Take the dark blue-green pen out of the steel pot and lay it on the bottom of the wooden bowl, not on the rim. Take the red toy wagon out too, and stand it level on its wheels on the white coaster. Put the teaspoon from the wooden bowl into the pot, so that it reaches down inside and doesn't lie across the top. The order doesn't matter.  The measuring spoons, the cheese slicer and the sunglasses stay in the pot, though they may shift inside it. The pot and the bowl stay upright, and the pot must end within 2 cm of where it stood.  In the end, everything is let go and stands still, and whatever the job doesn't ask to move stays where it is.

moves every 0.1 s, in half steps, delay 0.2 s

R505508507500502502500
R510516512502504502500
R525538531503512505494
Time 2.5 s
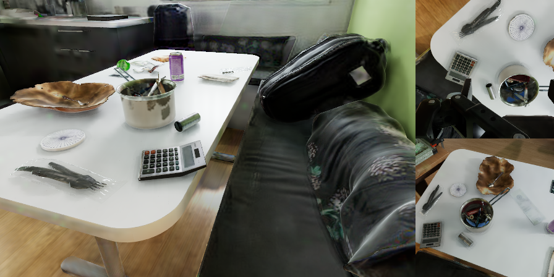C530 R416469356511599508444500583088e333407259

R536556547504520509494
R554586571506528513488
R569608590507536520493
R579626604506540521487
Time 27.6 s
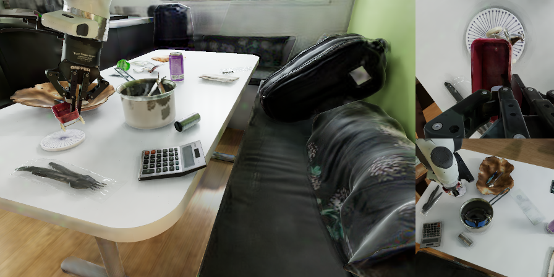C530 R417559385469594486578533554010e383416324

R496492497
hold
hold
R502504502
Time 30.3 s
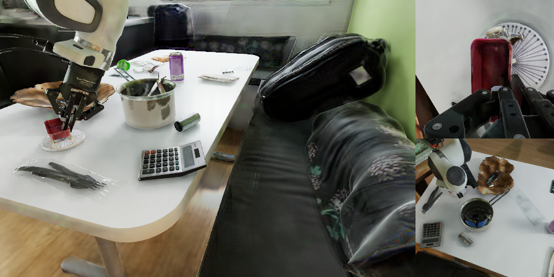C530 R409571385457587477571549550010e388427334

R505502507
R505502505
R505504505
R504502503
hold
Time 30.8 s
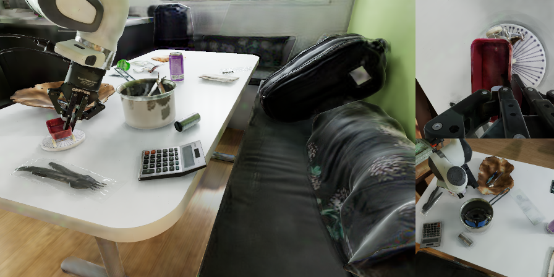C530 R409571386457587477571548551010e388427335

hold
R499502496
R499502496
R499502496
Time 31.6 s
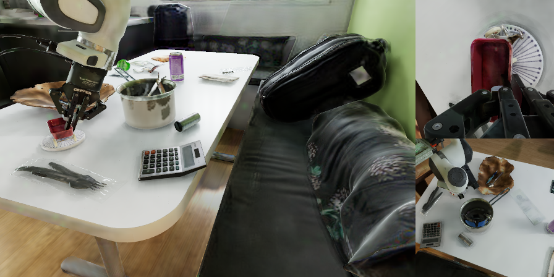C530 R410572386456587477572549550010e389428335

R498500498500500500514
R500500498500500500514
R500500498500500500514
R500498500502500498505
R509478506
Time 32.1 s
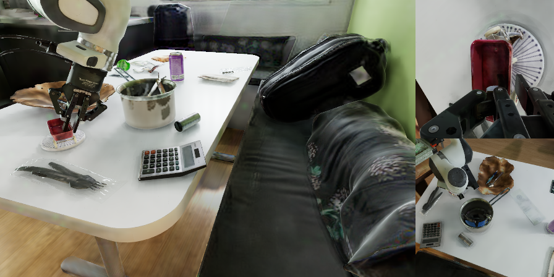C530 R409572386456587477572549549024e389428335

R518460511
R527440517
R534422516
R506410532504494489500
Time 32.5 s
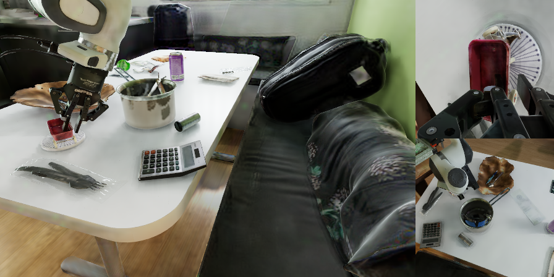C530 R411571387456587478572549550024e388427335

R479406547506488479500
R437416576507478463500
R402426602509472451500
R390446622512468443500
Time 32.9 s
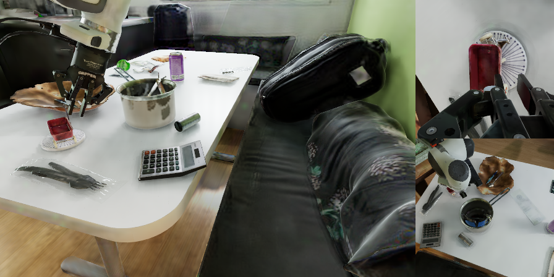C530 R412560395463590479573543553024e384424333

R391462630513468441500
R407476633510468443500
R423484641510468443500
R438500651508468443500
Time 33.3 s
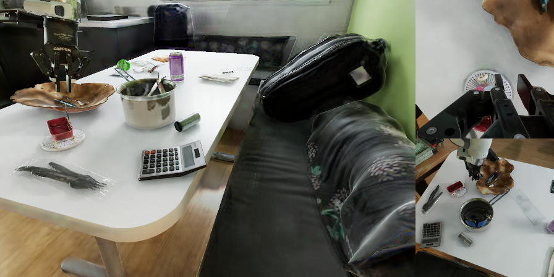C530 R394554415493598480572519567024e371421335

R445520659506468442500
R455546644501472447500
R464562628499476451500
R482556598497482461500
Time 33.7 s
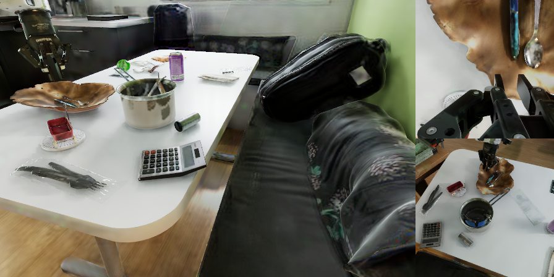C530 R382554435522596485563498578024e360427343

R494544576498486469500
R507520552500492480500
R512502533500494488500
R513490521499496492500
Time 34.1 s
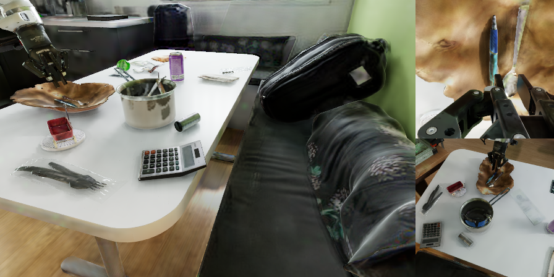C530 R377563445536592486557490582024e354438351

R510486512499496494500
R505488507499496494500
R503492507499494494500
R501494504499496496500
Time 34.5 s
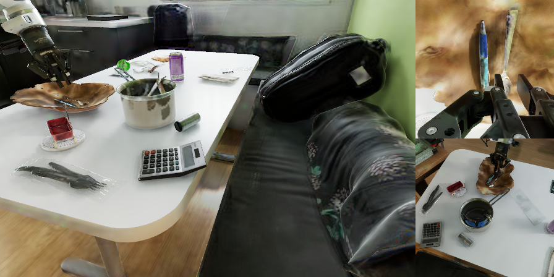C530 R379562447538592486557489582024e353441353

hold
hold
hold
hold
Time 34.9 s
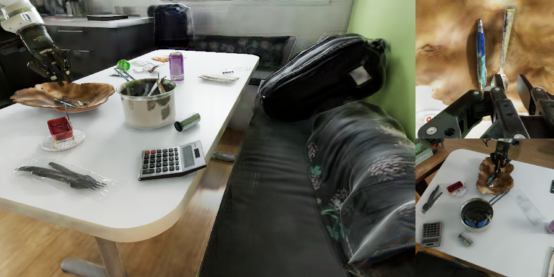C530 R379561448540591487555488582024e352441353

hold
hold
hold
hold
R508514499502498500500
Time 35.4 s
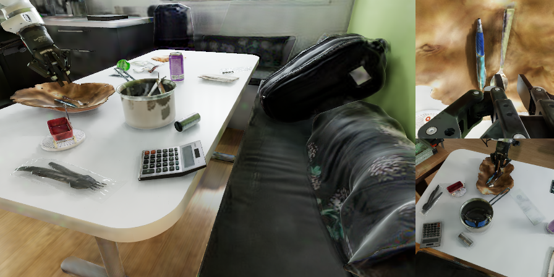C530 R379562448540591487555488582024e352442353

R518530501504498501500
R525548498
R529562497
R527562495
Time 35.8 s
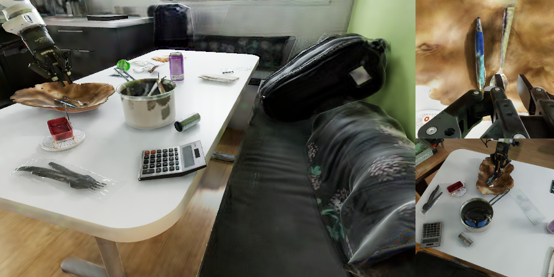C530 R381564448541590487555487583024e352443354

R525558494
R519548495
R517540497
R511526496
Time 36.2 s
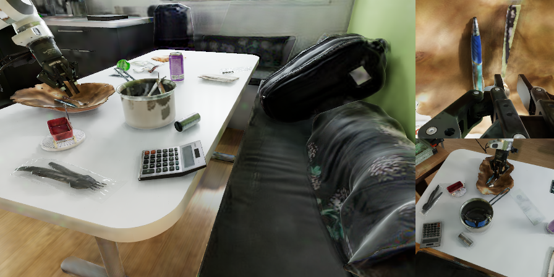C530 R385572447541590487555487583024e353446356

R507514493502500502500
R506506491
R504502489500502502500
R502502488
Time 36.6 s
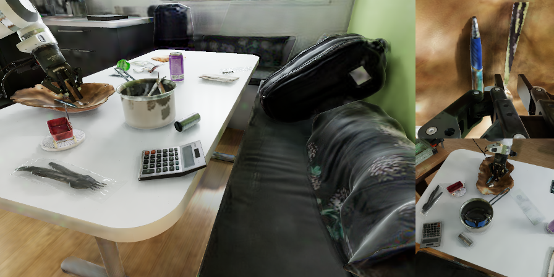C530 R386575446541590486555488583024e353448357

R502502490
R502502490
R502502490
R500502490
R500502490
R498502491
R495500493
R494498497
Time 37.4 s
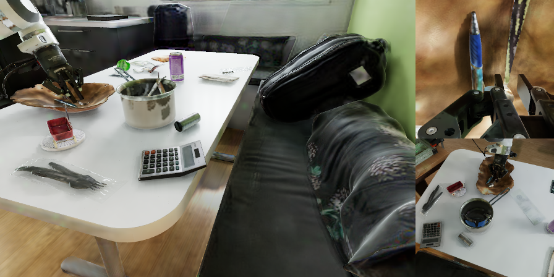C530 R387576445541590486555488583024e354448357

R494496499
R494496501
R496496501
R498496500
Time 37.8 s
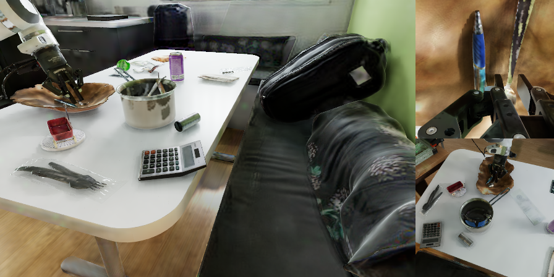C530 R387576445541590485555488583024e354448357

R500496500
hold
hold
hold
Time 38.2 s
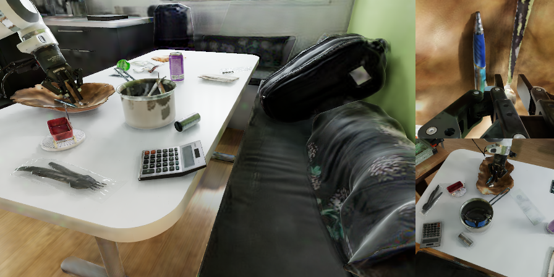C530 R386575445540591486555488582024e354448356

hold
hold
R500500500500500500477
R500500500500500500477
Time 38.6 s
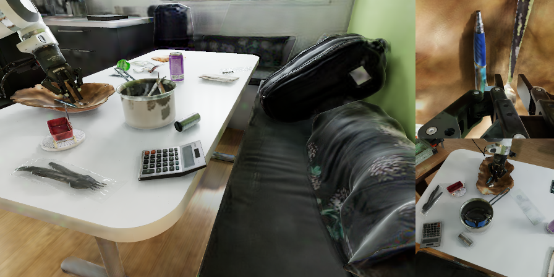C530 R386575445540591486555488583024e354447356

R500500500500500500480
R500500500500500500489
R503478496498502498495
R504456491496502497495
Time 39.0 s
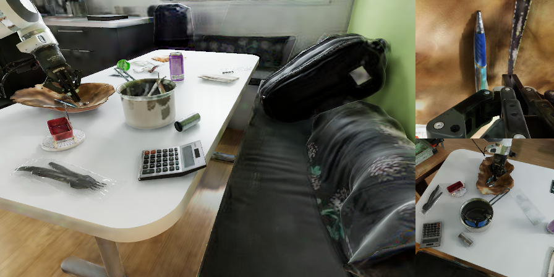C530 R386576445540591486555488583006e354447356

R508416487496502497495
R511384482494502497495
R520350481498502500495
R526330480501500504495
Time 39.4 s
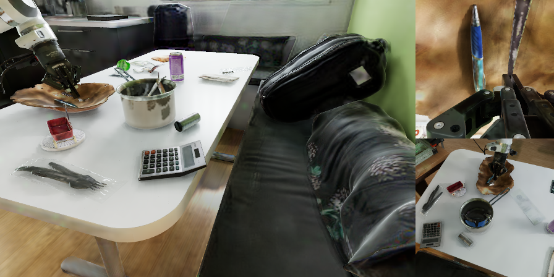C530 R387568445540590486556488582006e355442354

R561344468513502517495
R594364454523506529495
R628412436531512542495
R646448425537516554495
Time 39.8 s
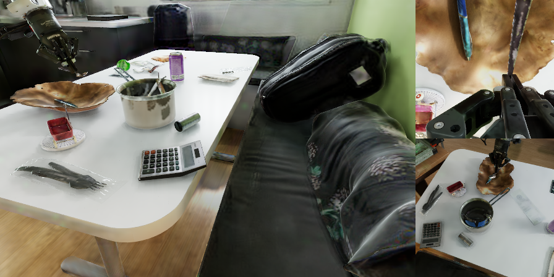C530 R394545445537593491558484580006e359430345

R651474420540518558495
R648486423542518560495
R642492433542518559495
R637494442542518559495
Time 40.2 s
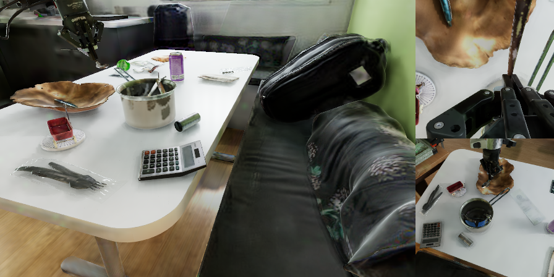C530 R419538435510599508570487570006e373420333

R620498455537516552495
R605502468532514547495
R572506487524508537495
R548508507519504530495
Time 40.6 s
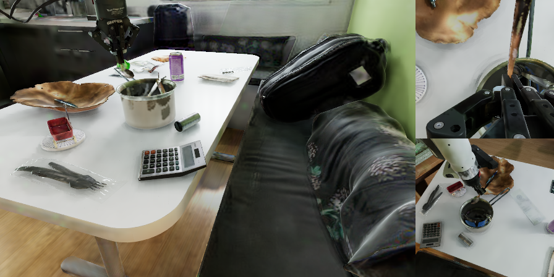C530 R441538423487596526579494561006e385418325

R524508525513502521495
R510506532508500514495
R504504533506498509495
R502502531507498507495
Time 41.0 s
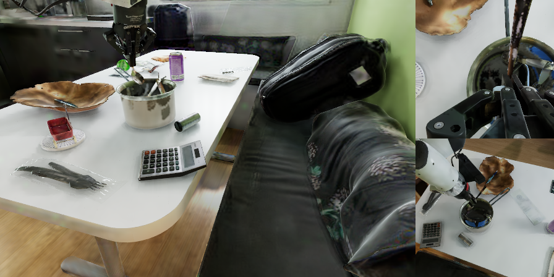C530 R446538420479592532581499558006e391419322

R505502527505498507495
R508502524505498507495
R510502522503498507495
R511502516
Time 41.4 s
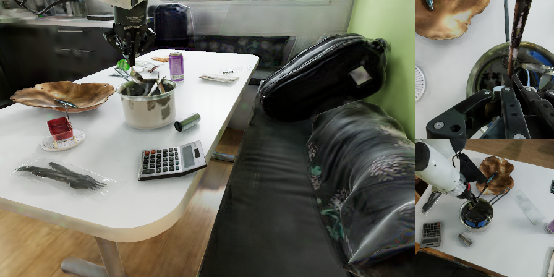C530 R445538422477592533581500559006e392420323

R511500508
R508500503
hold
R498496498
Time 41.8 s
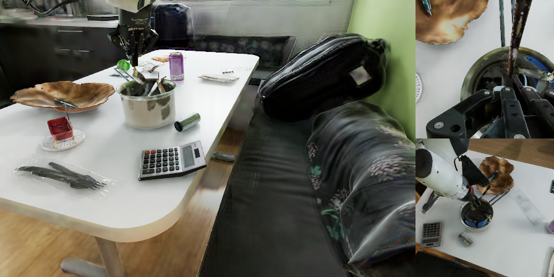C530 R447539424474591534581501559006e394422325

R496498497
R497498495
R497498495
R497498495
R495498495
R494498497
R494498497
R497498495
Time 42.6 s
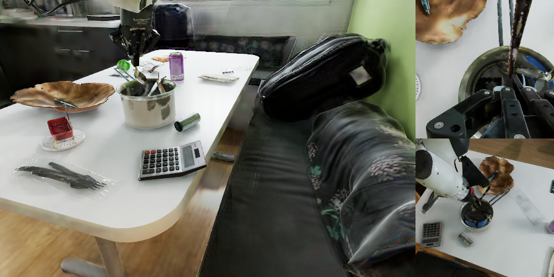C530 R447539424474591534581501559006e394422325

R497498495
R499498494
R499498496
R497498495
R497498495
hold
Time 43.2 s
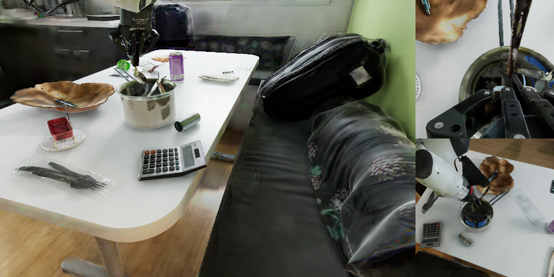C530 R447539424475591533581501559006e393422325

hold
hold
hold
hold
